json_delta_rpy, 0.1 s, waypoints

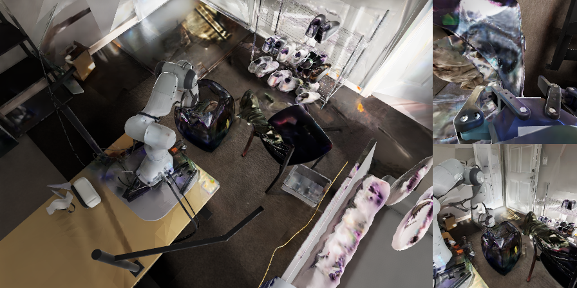R 472 183 -228, -8 -1 -100, -99 -8 8, 75. Camera -357 -661 1504, 38 29 -88, 61 -79 1

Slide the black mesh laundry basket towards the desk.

{"arm": {"position": {"x": 2.2, "y": 2.6, "z": -3.8}, "rotation": {"roll": -0.2, "pitch": -0.3, "yaw": -0.2}, "grip": 0.86}}
